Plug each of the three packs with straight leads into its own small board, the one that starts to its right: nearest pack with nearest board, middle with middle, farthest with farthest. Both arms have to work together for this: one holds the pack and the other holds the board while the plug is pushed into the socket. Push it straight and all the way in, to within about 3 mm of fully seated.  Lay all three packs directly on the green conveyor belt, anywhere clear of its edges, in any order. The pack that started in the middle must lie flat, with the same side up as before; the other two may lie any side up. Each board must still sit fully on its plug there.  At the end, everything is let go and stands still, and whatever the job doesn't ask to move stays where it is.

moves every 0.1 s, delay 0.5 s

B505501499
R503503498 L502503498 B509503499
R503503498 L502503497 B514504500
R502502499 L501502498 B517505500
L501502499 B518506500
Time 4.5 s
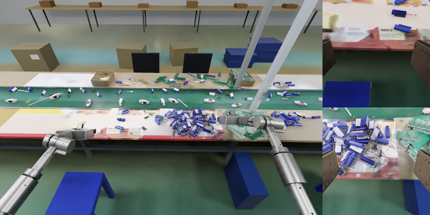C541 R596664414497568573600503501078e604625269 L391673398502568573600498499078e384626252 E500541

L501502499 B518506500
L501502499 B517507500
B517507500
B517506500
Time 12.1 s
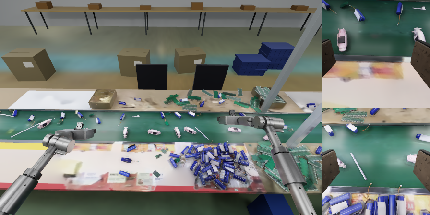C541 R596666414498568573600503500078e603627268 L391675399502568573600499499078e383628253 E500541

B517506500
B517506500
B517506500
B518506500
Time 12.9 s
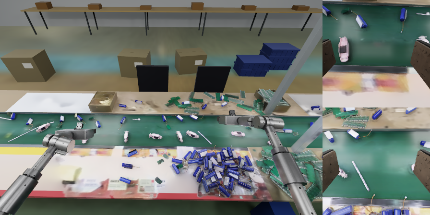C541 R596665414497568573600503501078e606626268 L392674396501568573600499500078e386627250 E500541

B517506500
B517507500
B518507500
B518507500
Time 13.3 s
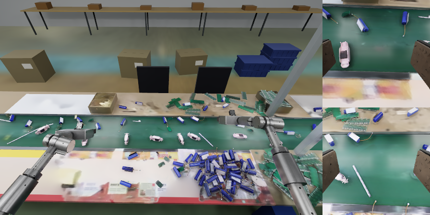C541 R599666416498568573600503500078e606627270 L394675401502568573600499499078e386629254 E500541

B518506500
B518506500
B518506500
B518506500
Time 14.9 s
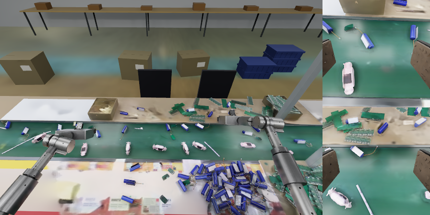C541 R597665421498568573600503500078e605626275 L393674406502568573600499499078e385628259 E500541

B518506500
B518506500
B518506500
B518506500
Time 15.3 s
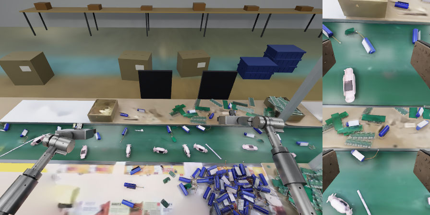C541 R597667414497568573600503501078e606628268 L392676398501568573600499499078e385629252 E500541

B518507500
B518507500
B517507500
B517506500
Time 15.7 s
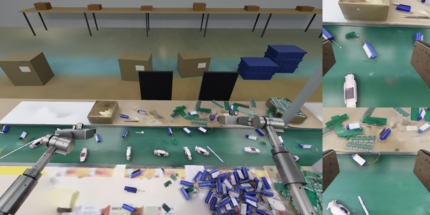C541 R598665417496568573600503502078e608626271 L393674398500568573600499501078e388628251 E500541

B517506500
B517506500
B518507500
B518507500
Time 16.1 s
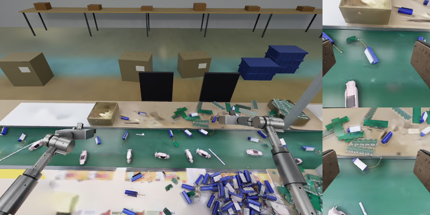C541 R596668417496568573600503502078e607629271 L392677399501568573600499500078e386630252 E500541

B518507500
B518506500
B518506500
B517506500
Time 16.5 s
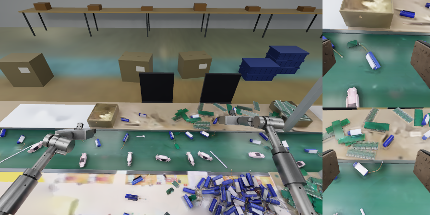C541 R598666421496568573600503502078e608627275 L393675403501568573600499500078e388628256 E500541

B513505500
B508504500
hold
hold
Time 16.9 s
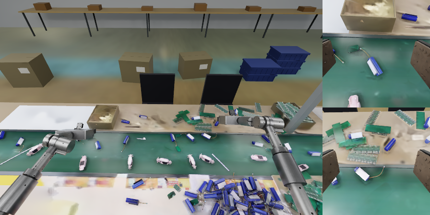C541 R600667415497568573600503500078e608628269 L395676400502568573600499499078e388630253 E500541

hold
hold
L501501498500501500500e499500498
L503503494500504501500e496499495
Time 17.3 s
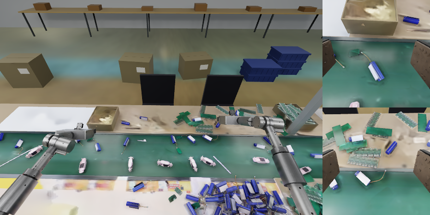C542 R598667413498568573600503500078e606628267 L394676399502568573600499499078e386630252 E500541

L507507487499507502500e492499490
L511512480499511503500e488497484
L514515473499514504500e485496479
L519517465498516504500e483494475
L523520458498518504500e482492471
L525522451499520504500e480490468
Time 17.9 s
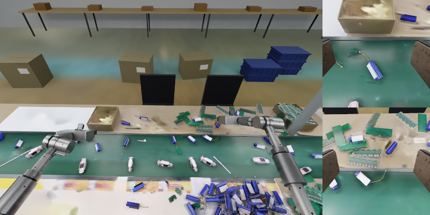C542 R598667413498568573600503500078e606628267 L395677397505568573600499494078e385630250 E500541

L528521444499521503500e479487465
L530521437498521502500e479485464
L532520431499521500500e480482463
L534518427499521499500e481479463
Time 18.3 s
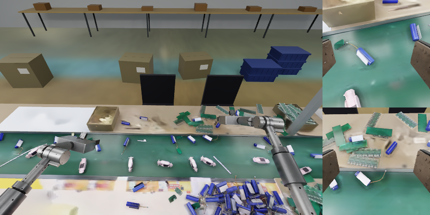C542 R598667413498568573600503500078e606628267 L403684384517570569596505472078e378628241 E500541

L533515424499519498500e482478464
L533509423499517497500e484476465
L532506423498516496500e486475467
L531502426499514495500e488475470
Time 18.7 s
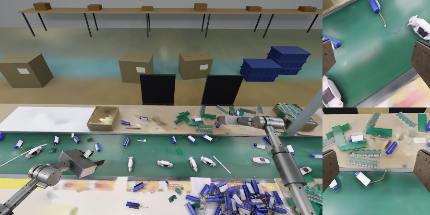C542 R598667413498568573600503500078e606628267 L417692360535572560581509442078e369622227 E500541

L527499432499511495500e489475472
L524496438499509495500e491477476
L520494448499507496500e493479480
L516495458499505496500e495484485
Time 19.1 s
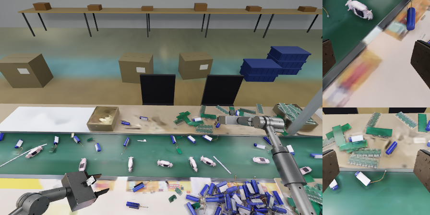C542 R598667413498568573600503500078e606628267 L432697328553571547561507421078e362613212 E500541

L511495470500504497500e497488489
L506497483e498493494
L502499494e499498498
hold
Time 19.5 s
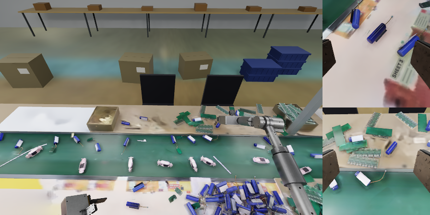C542 R598667413498568573600503500078e606628267 L443696301565566537547503412078e358603201 E500541

hold
hold
hold
R497501499e500500500
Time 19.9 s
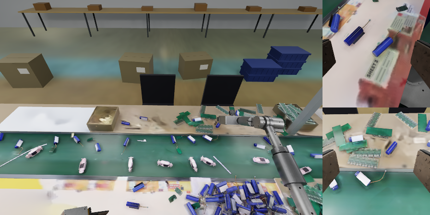C542 R598667413498568573600503500078e606628267 L448694290569564533542501409078e356598197 E500541

R489503496498500502500e499500500
R479506491496501504500e498501500
R469509487495501506500e497501499
R460511482493501507500e496501498
R454513476491502508500e495501498
R448514470490503508500e495501498
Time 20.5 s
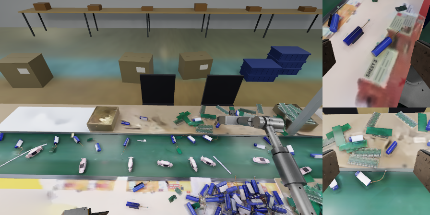C542 R598668413497569572600504500078e606628267 L448694289569564533542501409078e356598197 E500541

R445515464489504508500e495502497
R444515459488504508500e495502497
R446515454486505507500e494501498
R448514449486506505500e494501498
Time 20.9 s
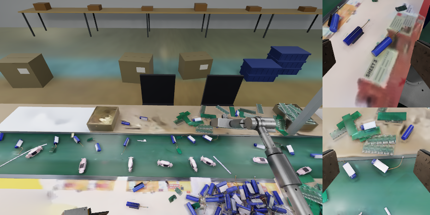C542 R584673406492575566599514496078e605629267 L448694289569564533542501409078e356598197 E500541

R451514444486507503500e495502497
R456513442486508502500e495501497
R461511441487509501500e495501497
R467510440488509499500e495501497
